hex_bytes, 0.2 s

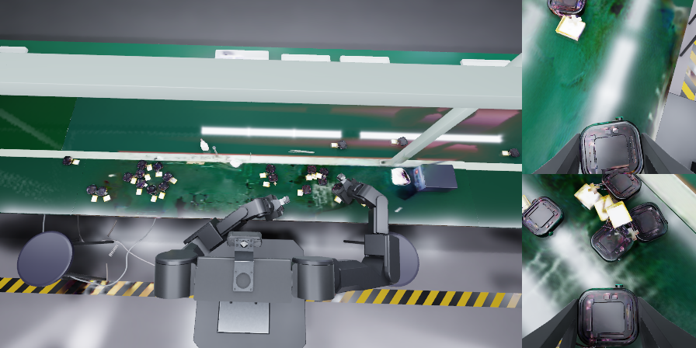R 363 1203 344, -44 81 38, 65 0 76, 45. L 89 1210 253, 54 82 17, 31 -1 -95, 47. Camera 1261, 1 95 33, 100 -1 0

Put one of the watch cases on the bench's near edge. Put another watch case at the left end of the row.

7FA803801800800800A5E7F07F9802800800800A77
